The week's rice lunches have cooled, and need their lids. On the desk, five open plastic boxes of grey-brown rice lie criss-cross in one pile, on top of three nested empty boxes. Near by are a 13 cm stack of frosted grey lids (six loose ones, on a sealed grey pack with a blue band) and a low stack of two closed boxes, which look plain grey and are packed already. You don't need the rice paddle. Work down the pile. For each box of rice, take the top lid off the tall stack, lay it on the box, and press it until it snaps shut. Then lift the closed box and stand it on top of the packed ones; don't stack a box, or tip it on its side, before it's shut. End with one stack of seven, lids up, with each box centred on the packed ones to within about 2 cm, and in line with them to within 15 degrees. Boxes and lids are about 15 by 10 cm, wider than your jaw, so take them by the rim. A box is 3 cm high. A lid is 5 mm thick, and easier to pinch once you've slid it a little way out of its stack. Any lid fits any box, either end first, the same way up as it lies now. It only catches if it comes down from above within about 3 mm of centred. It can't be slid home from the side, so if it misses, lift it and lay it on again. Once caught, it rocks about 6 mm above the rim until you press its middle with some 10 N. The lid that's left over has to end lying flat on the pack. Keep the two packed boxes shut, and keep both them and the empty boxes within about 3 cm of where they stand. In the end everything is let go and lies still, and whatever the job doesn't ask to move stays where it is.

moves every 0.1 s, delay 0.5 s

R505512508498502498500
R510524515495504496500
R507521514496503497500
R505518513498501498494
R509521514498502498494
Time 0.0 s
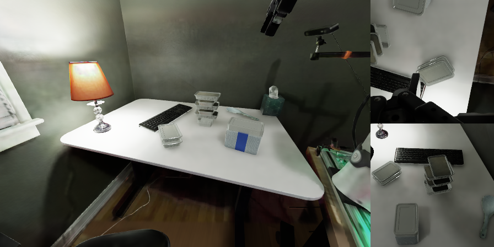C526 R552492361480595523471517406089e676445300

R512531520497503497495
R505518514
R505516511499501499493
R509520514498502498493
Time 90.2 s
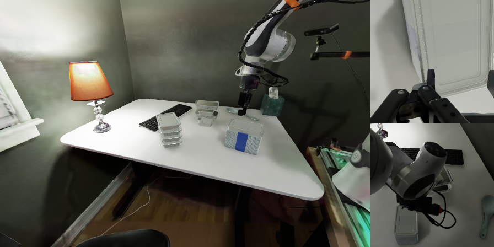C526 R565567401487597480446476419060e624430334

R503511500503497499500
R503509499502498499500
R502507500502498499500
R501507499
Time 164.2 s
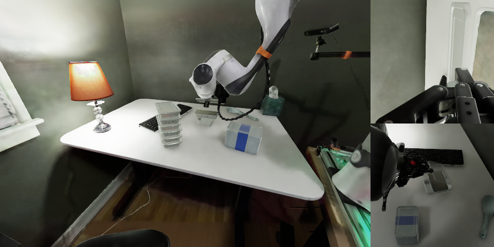C526 R532561449522548585489588454002e593448358

R497520501512500497499
R498517501508500498499
R498511503503500500499
R499510502
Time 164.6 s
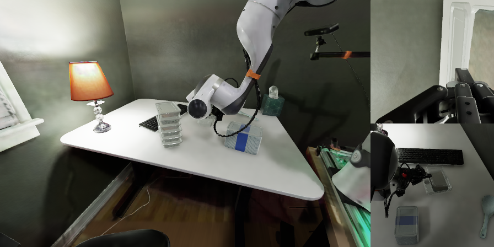C526 R530572448526524594495597477002e582460362

R500505501
hold
R499498501500499500514
R499497501500499500506
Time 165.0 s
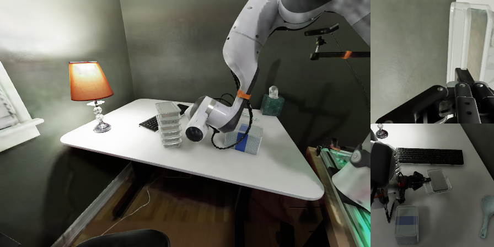C526 R530580448527511596498599489002e573470363

R498498495500500500505
R497502489
R498493488495500501500
R499485492491500503500
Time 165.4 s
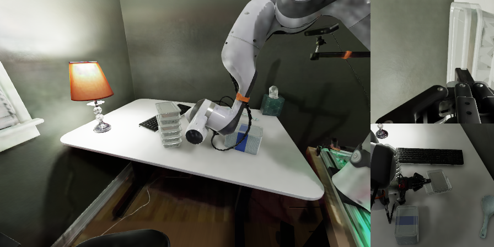C526 R530581448526511596498599489003e573472363

R503479504485500504500
R506482512482500505500
R507490519481500505493
R508493521482500505493
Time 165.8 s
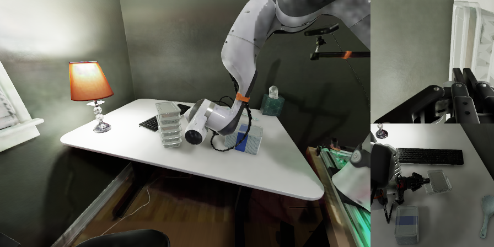C526 R528580445526512596498599488007e575469363

R507501523482500504494
R506506523482499504500
R504511520483500505500
R504513514486500504500
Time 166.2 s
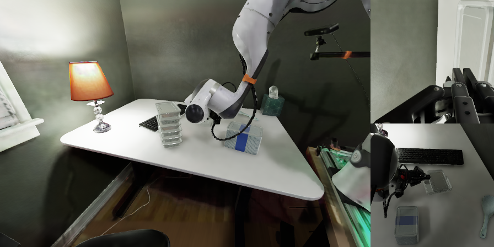C526 R529573449525536590491593465006e584458363

R502512508489500502500
R499512504494500501500
R499510503
R499510500
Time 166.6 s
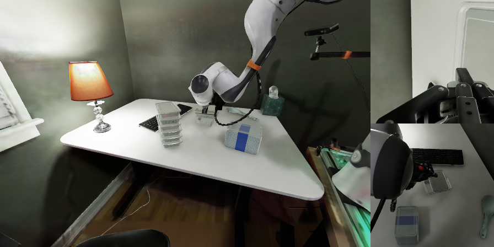C526 R533575459521559578485581443000e593454367

R500507502
R500504502
R500505501
R499508500
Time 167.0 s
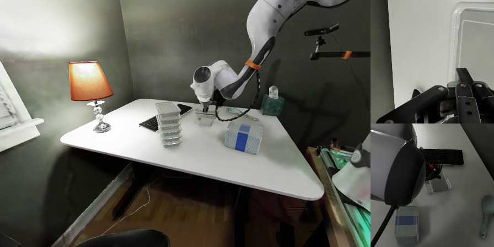C526 R533580461520567571483574435000e595456371

R500508500
R500506500
R500503500
R500503500
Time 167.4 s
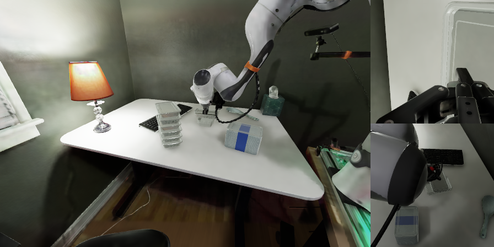C526 R533582461520567572483574435000e595457372

R500503500
R500502500
R500503500
R500502500
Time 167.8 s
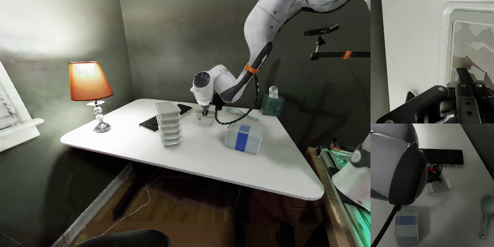C526 R533583461520566572483575436000e594458372

R500502500
R500504500
R500506500
R500506500
R500506500
R501505499
R501505499
R501505499
R501505499
R501505499
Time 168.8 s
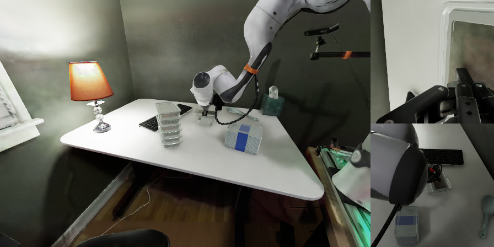C526 R533583462520566572483575436000e594458372

R501505499
R501507499
R501509499
R501509499
R501509499
R501509498
R501509498
R501509498
R501509498
R501509498
R501509498
R501511498
R501513498
R501513498
R501512497
R501512497
R501512497
R501512497
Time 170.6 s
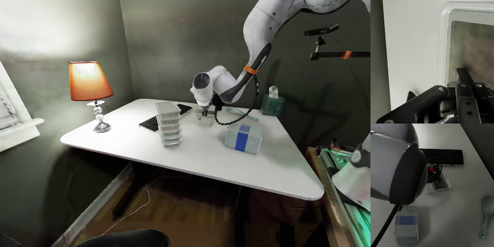C526 R533584462520565573483576437000e594459373

R501512497
R501512497
R501512496
R501514496
R501516496
R501516496
R501516496497500501500
R502516496497500501500
R502516496497500501500
R502516496497500501500
R502516496497500501500
R502516496497499501500
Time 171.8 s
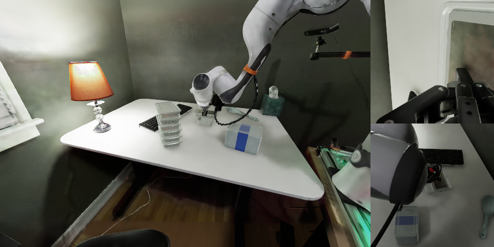C526 R533584463520565573484576437000e593459373

R502516496497499501500
R502518495497500501500
R502520494497500501500
R502520494497500501500
R502520494496500501500
R502520494496500501500
R502520494496500501500
R502520494496500501500
R502520494496500501500
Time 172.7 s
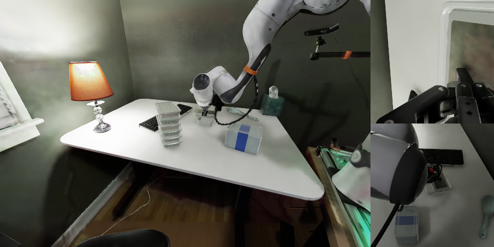C526 R532584463520564574484577438000e593459373

R502520494496500501500
R502520494496500501500
R500500500500500500500
hold
R500500499
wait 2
R501489499494500501514
R501477498489500503505
R501466499486500504500
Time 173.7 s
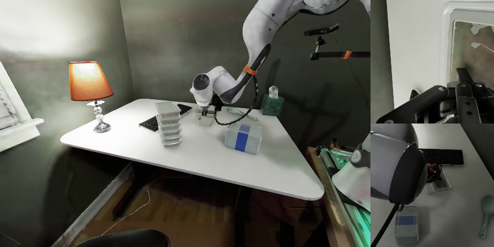C526 R532583463520564574484577438000e593459373

R502466498487500503494
R500469496486500503510
R500468497486500504510
R501479499492499502510
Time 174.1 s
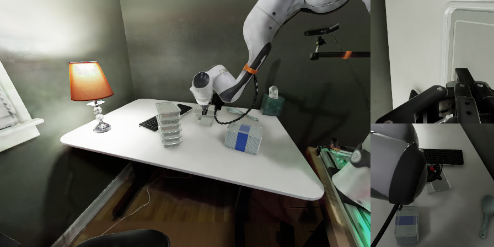C526 R532579463519570569482572433011e596457372

R501494499497499500505
R499505497
hold
R500497502
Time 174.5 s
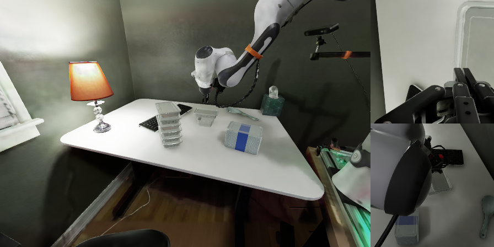C526 R532566463515582555478557421010e603450369

hold
hold
R502499500e501499499
R505501501499502500500e501500500
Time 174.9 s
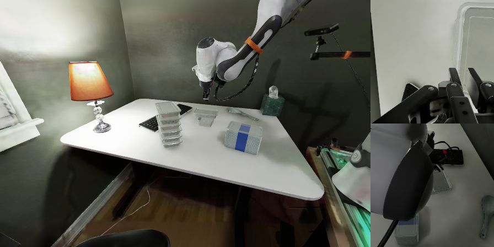C526 R532565463514584553479555419015e605449369

R510503502497505500500e500501501
R514504503495507500500e499502502
R516505504494508499500e499503503
R519507504493509499500e498504504
R521509503491511499500e497505504
R523509502489512500500e497504504
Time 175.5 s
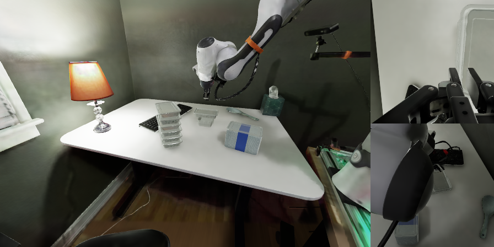C526 R535565463516584551476554419015e605449369

R522508499488512500500e497505504
R521509496487513502500e497505504
R519509494486513503500e497505504
R516508492485513504500e497506505
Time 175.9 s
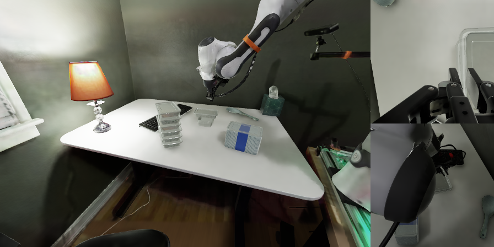C526 R543568465524589540465546418015e605450370

R511506490485513505500e497506505
R507504488484512507500e496506504
R502502488484511509500e496505504
R497500488484511511500e497506504
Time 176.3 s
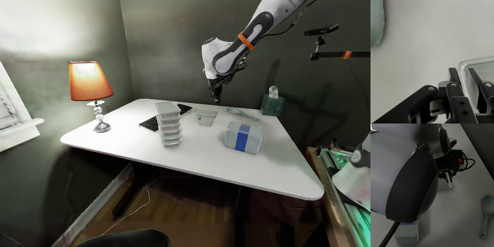C526 R553571463527594518449530420015e604452372

R491497489485510512500e497506505
R486494490486509514500e497506504
R482491492488508515500e496505503
R479488495489507516500e496505503
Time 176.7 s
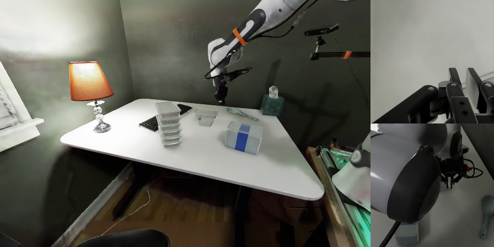C526 R558573458519598492433507426015e604454373

R477485498490507517500e496506504
R475482501491506517500e497506504
R475481502493505517500e497505503
R475480504495504516500e497505503
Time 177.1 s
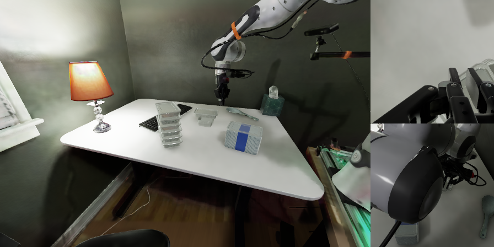C526 R553571453498596471424479438015e603455375

R476479505496503516500e497504502
R479479506497502515500e497504503
R481481507498502513500e497504502
R484484507499502511500e497504502
